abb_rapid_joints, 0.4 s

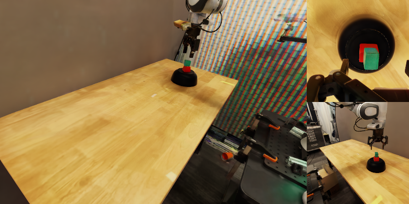R joints 8 35 -25 -90 18 121 103, 680 -140 162, 1 2 -100, 82 -57 0, 82. Camera 262 699 394, 50 -68 -53, -76 -65 11
MoveAbsJ [8.2,35.1,-24.8,-90.1,17.8,121.1,103.1], vmax, fine, tool0;
g_MoveTo 82.5;

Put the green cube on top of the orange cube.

MoveAbsJ [9.3,31.1,-26.5,-88.4,14.6,115.3,104.8], vmax, fine, tool0;
g_MoveTo 82.6;
